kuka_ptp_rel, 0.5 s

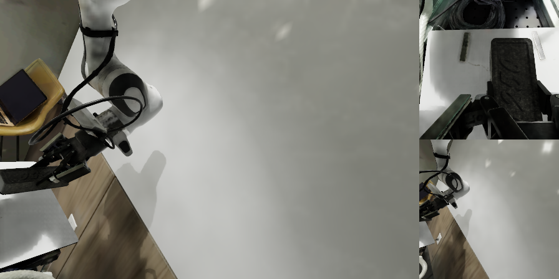R joints 26 16 -21 -133 4 111 -3, 339 27 137, -61 -8 -79, -9 100 -3, 49. Camera 139 -410 537, 84 48 -24, 53 -65 55

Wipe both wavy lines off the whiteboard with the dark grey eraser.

PTP_REL {A1 -0.78, A2 4.43, A3 1.04, A4 0.78, A5 1.37, A6 3.01, A7 -1.01}
GRIP(8.8)
